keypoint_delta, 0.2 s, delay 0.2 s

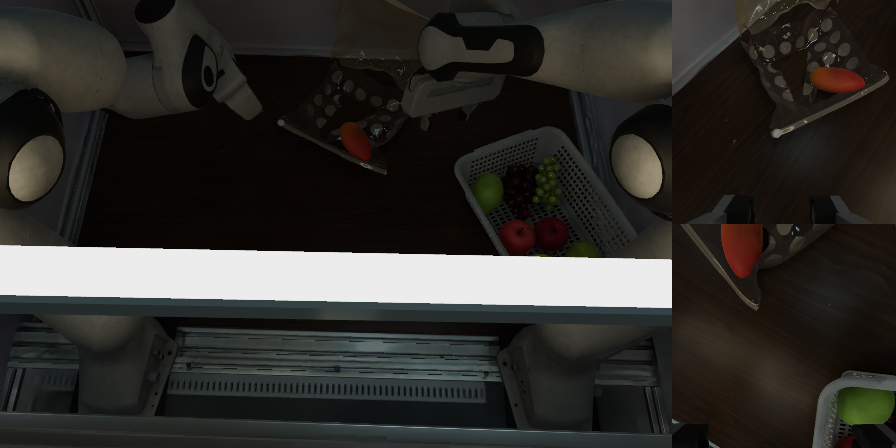R 226 920 687, -9 95 -29, 89 21 40, 69. L -168 914 748, 31 93 21, 57 0 -82, 27. Camera 1150, 2 89 45, 100 -2 0

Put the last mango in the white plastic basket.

R374547552497506512505502518 L500500500503500496498500504
